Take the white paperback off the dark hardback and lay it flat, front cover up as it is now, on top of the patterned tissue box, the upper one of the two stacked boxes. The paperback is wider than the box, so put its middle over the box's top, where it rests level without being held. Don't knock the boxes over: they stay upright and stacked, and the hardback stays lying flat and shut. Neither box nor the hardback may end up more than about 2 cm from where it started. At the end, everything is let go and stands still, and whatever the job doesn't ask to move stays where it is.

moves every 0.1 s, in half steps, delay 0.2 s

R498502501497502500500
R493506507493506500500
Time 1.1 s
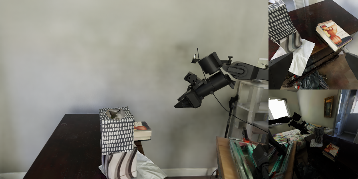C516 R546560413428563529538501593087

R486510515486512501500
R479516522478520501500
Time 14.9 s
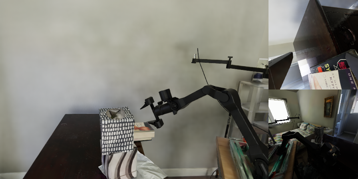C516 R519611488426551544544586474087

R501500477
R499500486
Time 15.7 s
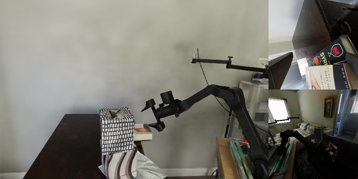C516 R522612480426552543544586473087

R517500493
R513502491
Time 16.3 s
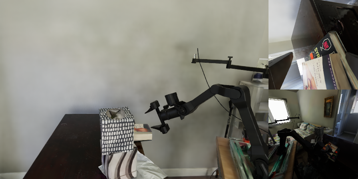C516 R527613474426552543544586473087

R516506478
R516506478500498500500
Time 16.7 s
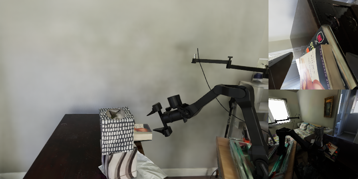C516 R529614470426552543544586474087

R505504479
R505506472
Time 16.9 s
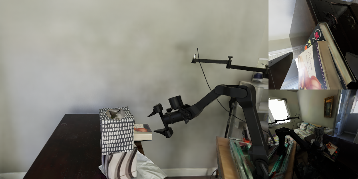C516 R530615468425552542544586474087

R506504474
R506504474503500500500
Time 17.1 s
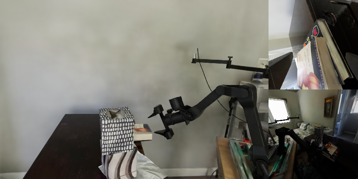C516 R530615465425552542545586474087

R507504475
R507504475500498500500
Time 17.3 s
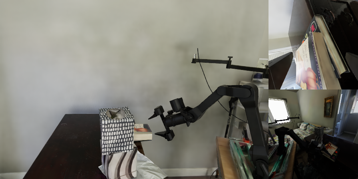C516 R530616462425551542544586475087

R506506478
R502504476
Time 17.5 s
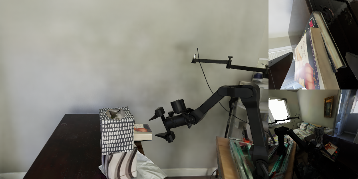C516 R531616460425551542545586475087

R499502474
R499500474
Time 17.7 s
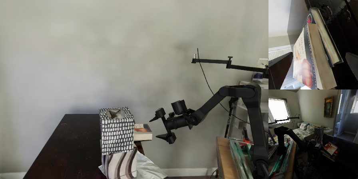C516 R531617456425551541545586475087

R499500478501498502500
R499500481
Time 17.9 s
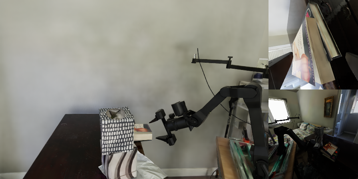C516 R531617454425551541545586475087

R500500483
R501500484
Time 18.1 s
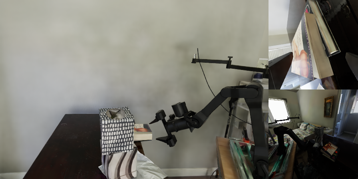C516 R531617452424551541545586476087

R499500486
R499500488
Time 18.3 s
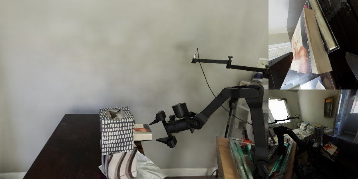C516 R530617450424551540545586476087

R499500491
R495498494
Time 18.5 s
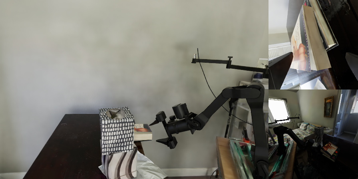C516 R530618448424551540545586476087

R494498495
R495498496
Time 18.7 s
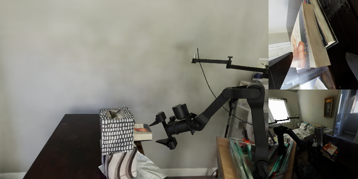C516 R530618447424551540545586476087

R495496496
R496496498
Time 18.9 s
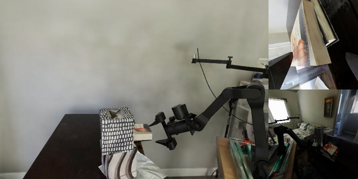C516 R529618447424551540545586476087

R495498496
R495500496
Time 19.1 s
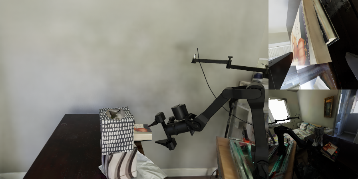C516 R528618446424551540545586476087

R495498496
R495498496
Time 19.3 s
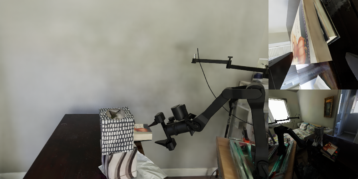C516 R528618445424551540545586476087

R496498495502500499500
R496498495
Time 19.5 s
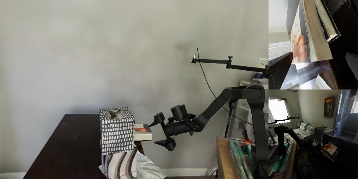C516 R527618445424551540545586476087

R495498496
R496496501
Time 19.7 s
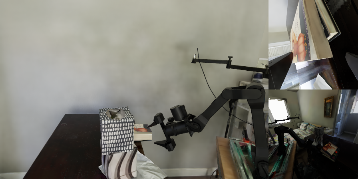C516 R527618444424551540545586476087

R500496503
R502500503
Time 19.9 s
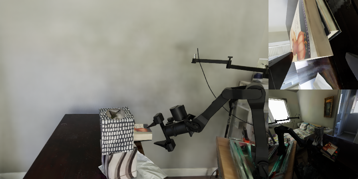C516 R526618443424551540546586477087

hold
hold
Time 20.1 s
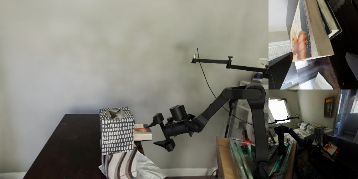C516 R526618443424551540545586477087

R502500503
hold
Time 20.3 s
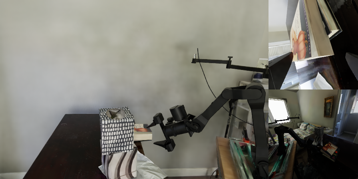C516 R526618444424551540545586477087

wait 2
R489498505
R477498512
R472498513
R474498511
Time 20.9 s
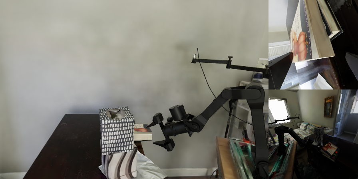C516 R525617445424551541545586477087

R477500512
R476500515
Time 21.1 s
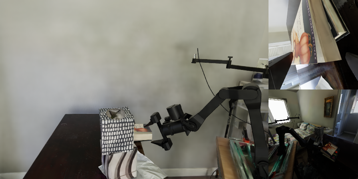C516 R522618446424551541545586477087

R489494508501498504500
R498490501503498508500
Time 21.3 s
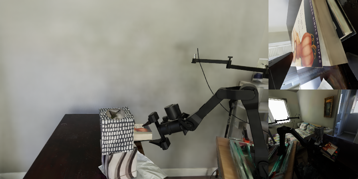C516 R520618447424551541545586477087

R508484497506500515483
R508476494510500520483
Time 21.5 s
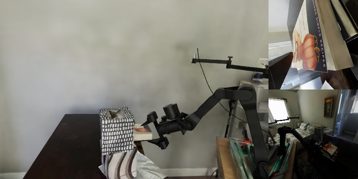C516 R519617447423549540544587478087

R509472496510500525479
R508466497513500528490
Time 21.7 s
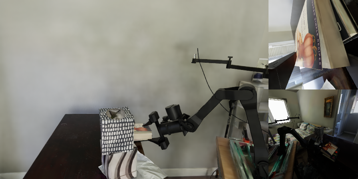C516 R520616447420543542538590480063

R506472498510500525474
R503476500511500522493
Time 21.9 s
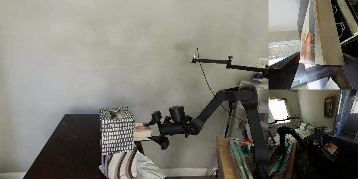C516 R521612446416533544529594484044

R501486502507500513460
R500492500503500508463
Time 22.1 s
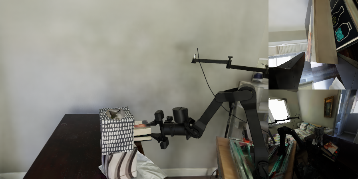C516 R521610446414526545522597487037

R500492500501500504467
R500490500501500502467
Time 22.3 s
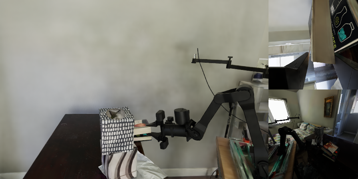C516 R522610446414524545520597488034

R500480500505500506467
R500472500509500513490
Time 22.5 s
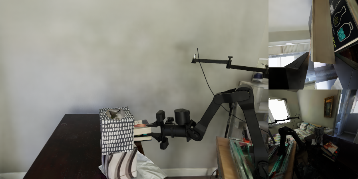C516 R522610446414524545520597487034

R503458498512500521490
R505448496514500522490
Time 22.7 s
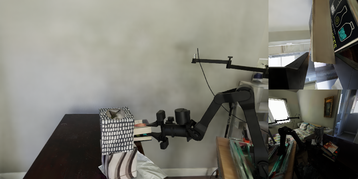C516 R522608446413520545517598490034

R506438495514500522490
R506434495514500522490
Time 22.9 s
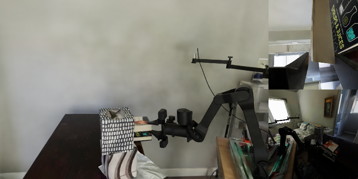C516 R522604446412511546510599494034

R503456498509500513490
R500480500504500505490
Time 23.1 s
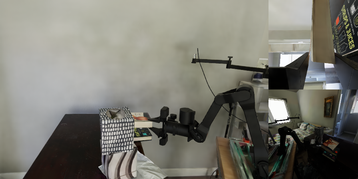C516 R523598445411503546503600499034

R500494500
R500494500
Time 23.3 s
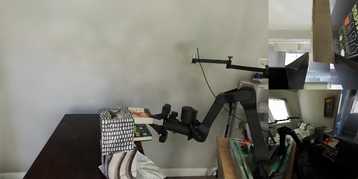C516 R523596445411501546501600499034

R500492500
R498492501
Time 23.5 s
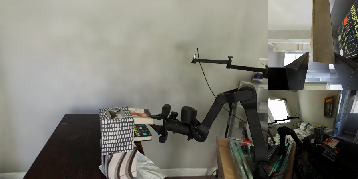C516 R523596445411501546501600499034

R498494501
hold
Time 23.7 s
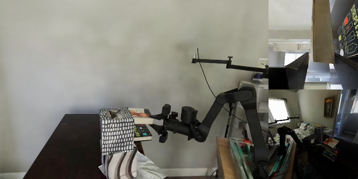C516 R523596445411501546501600500034

hold
hold
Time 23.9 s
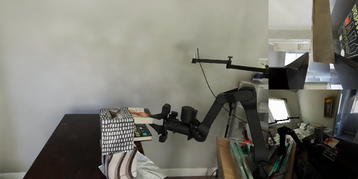C516 R523596445411501546501600500034

R499474496
R499448491
R495420476500496500490
R493408463499494498490
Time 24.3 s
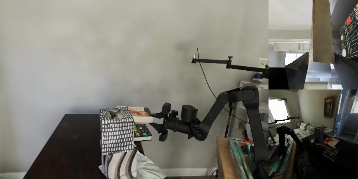C516 R522591444411500546500600500034

R491404450499492498490
R490408445499492498490
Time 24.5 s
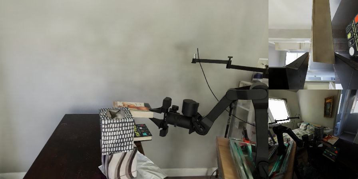C516 R522582441410501544501600500034

R487412438499492498490
R487416433498490497490
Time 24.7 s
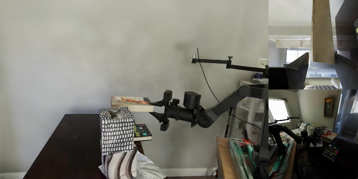C516 R520572435409502541501600499034

R486418429498490497490
R486422426498490497490
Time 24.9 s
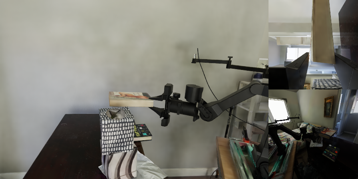C516 R519564429408503539503600499034

R488440435499490498490
R487456445499492498490
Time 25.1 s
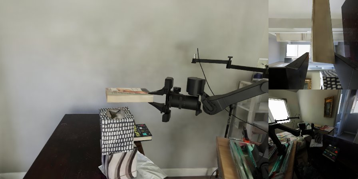C516 R517555420406504534504600498034

R489468451499494498490
R490468448499494498490
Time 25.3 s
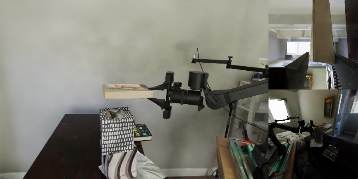C516 R515551416405505532504600498034

R492472459499494498490
R493480470499494498490
